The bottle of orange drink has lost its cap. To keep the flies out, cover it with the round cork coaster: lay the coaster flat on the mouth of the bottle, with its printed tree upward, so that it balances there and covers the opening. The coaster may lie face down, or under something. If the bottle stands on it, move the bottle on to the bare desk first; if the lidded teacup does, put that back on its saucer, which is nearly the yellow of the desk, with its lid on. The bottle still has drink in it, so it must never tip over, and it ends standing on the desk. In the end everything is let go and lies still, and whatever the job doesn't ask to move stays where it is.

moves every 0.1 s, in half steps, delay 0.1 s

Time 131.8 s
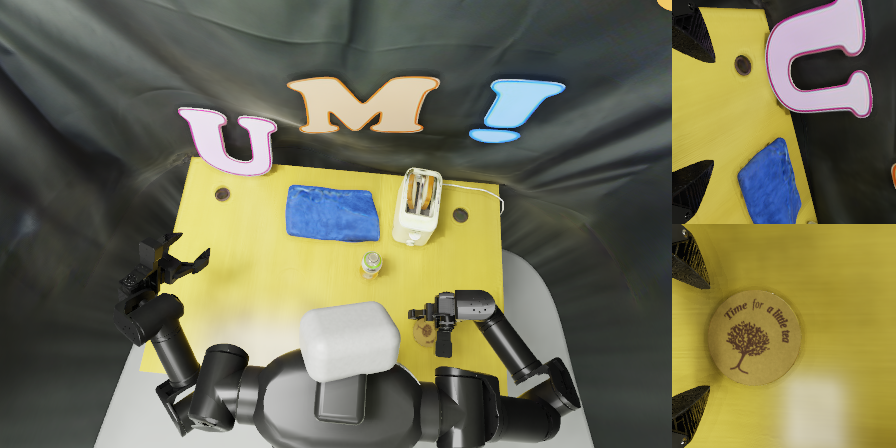C570 R582848288500600501400500509092e622751229 L404785341538556573588501453092e420777228

R498506488
R499506490
R499502494
R499500494
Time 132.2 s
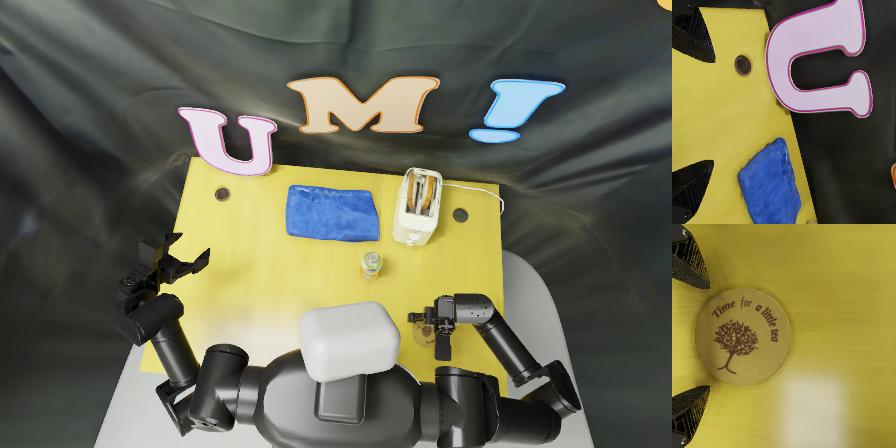C570 R582849286500600501400500509092e622751227 L404785341538556573588501453092e420777228

R499500494
R499502492
R499502492
R499502492498500500500
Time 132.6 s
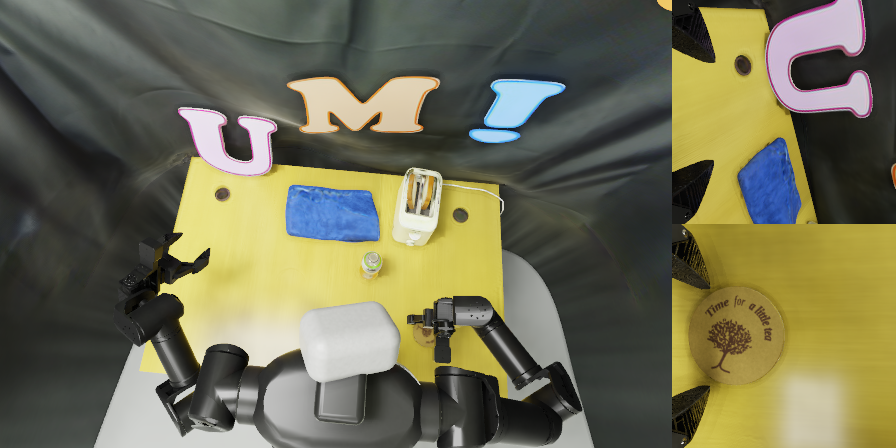C570 R581849284500600501400500509092e622751227 L404785341538556573588501453092e420777228

R499500494
R501500494
R501500492
R499500490
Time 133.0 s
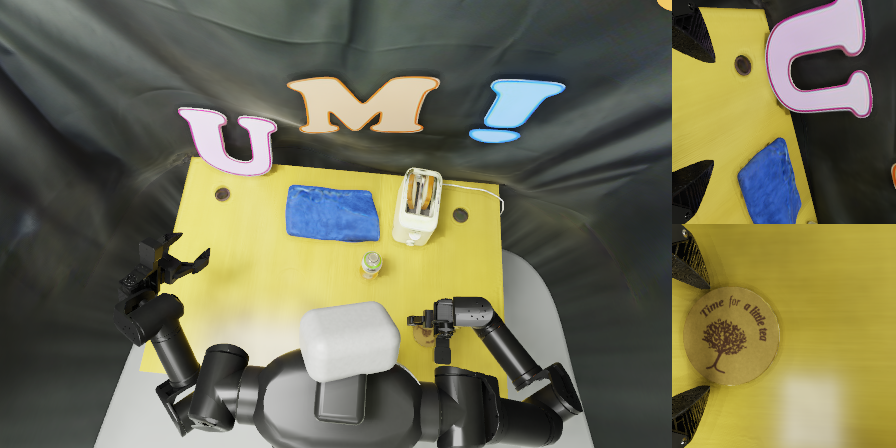C570 R581850283500600500400500509092e623751226 L404785341538556573588501453092e420777228

R499500492
R501500492
R501500492
R501500494
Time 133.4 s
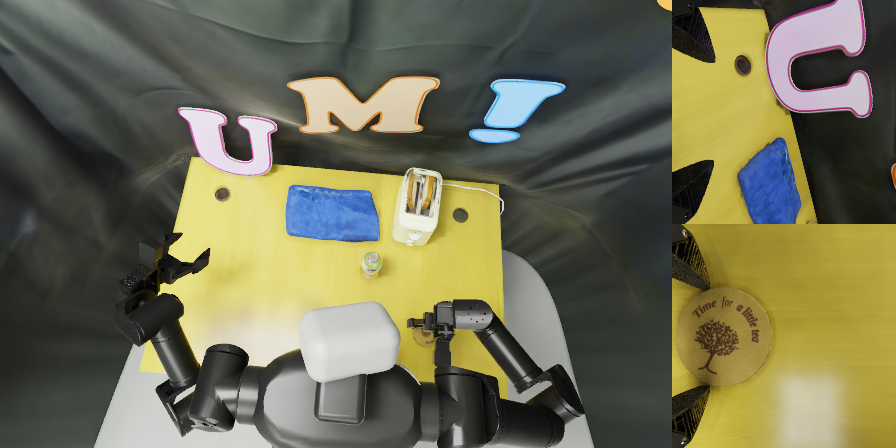C570 R581850281500600499400500509092e623750225 L404785341538556573588501453092e420777228

R500500498500500500494
R500498500502500500494
R500498502502500500494
R500500500500500500504
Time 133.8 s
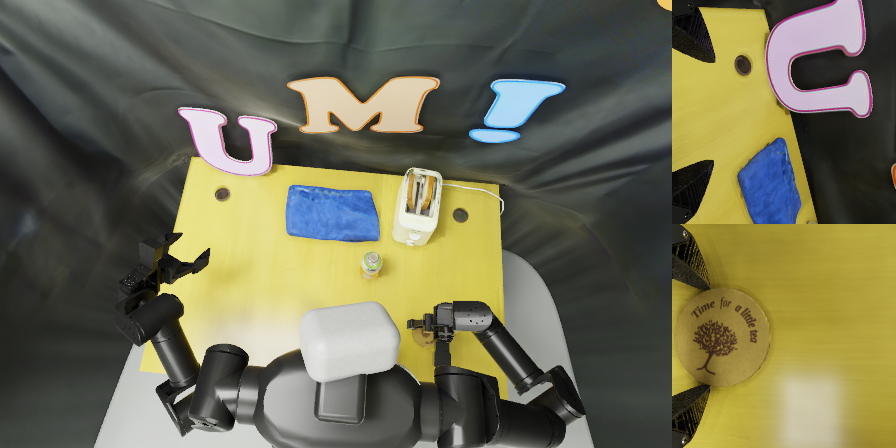C570 R581850280500600500400500509091e623750224 L404785341538556573588501453092e420777228

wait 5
R500498500
R500494500
R500484500
R502474502
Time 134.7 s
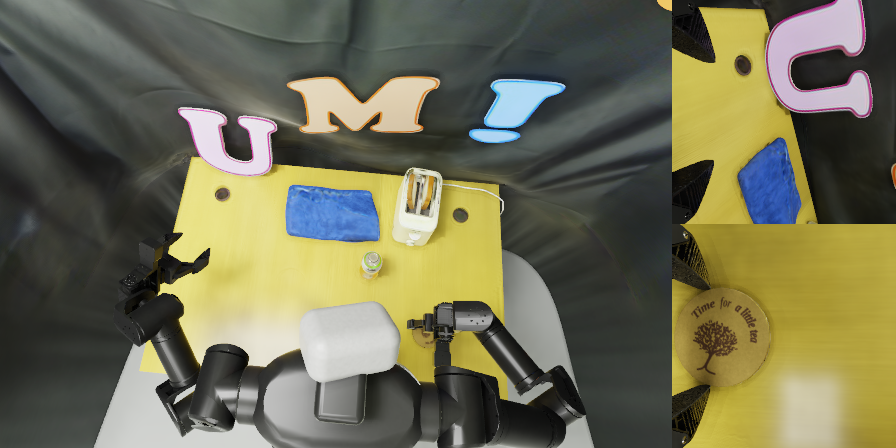C570 R581849280500600500400500509091e624749224 L404785341538556573588501453092e420777228

R502478502
R502482502
R500480500
R500486502
